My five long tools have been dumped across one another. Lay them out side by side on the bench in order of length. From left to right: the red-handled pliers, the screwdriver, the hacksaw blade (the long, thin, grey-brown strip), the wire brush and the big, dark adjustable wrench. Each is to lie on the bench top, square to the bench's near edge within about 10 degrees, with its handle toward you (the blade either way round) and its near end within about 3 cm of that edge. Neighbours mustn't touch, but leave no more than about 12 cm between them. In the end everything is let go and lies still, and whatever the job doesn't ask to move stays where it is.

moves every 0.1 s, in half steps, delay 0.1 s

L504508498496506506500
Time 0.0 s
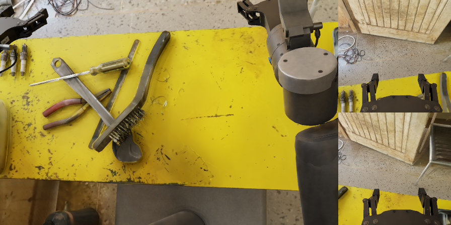C573 R512649332490561579599499513072e532636206 L398649336516560578598498482072e373638211

L506516496493514510500
L508526494489522517500
L508532492487526521500
L510534493487528521496
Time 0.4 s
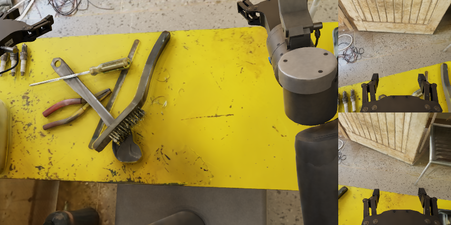C573 R512649332490561579599499513072e532636206 L401654334520567571595506468072e365635215

L510534493487528521495
L510536493485528523495e427454552
L510536493485528523500e433450557
L506536494487528523500
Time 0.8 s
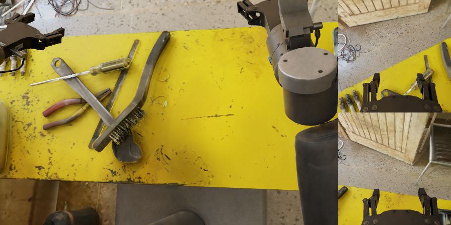C573 R512649332490561579599499513072e532636206 L403661332523577559585515449067e352627224

L508536492485528521500
L508536492485528521500
L508534494485528523500
L508536494485526523494
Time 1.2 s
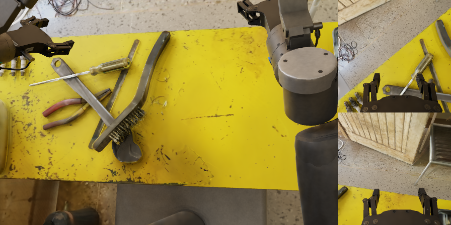C573 R512649332490561579599499513072e532636206 L406668330522585547572518433067e345619235

L508534494485526521494
L508536492483526521494e494450574
L508534496483524523500e504450576
L508534496481524523500
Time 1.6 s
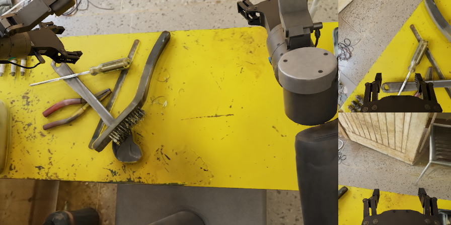C573 R512649332490561579599499513072e532636206 L408676327517593532555518419061e344611248

L510534497481524523500
L510534497481524523500
L512534497481522523500
L506518502489512513500
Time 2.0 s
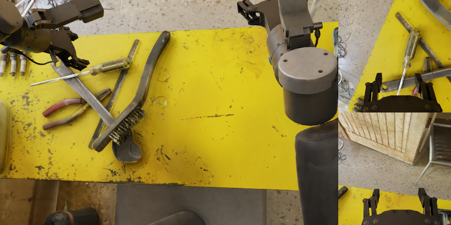C573 R512649332490561579599499513072e532636206 L411684325506599516538512408060e349604262

L506516502491510514494
L504520498487512515494
L508520496487512513500
L502510504493506510500
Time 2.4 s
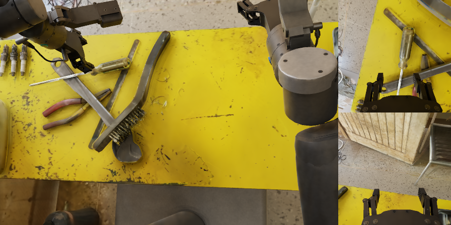C573 R512649332490561579599499513072e532636206 L412688324496600505529506404055e356600271

L502510502494506508500
L504510500494506508500
L504512500493506510500
L504512498491506510500
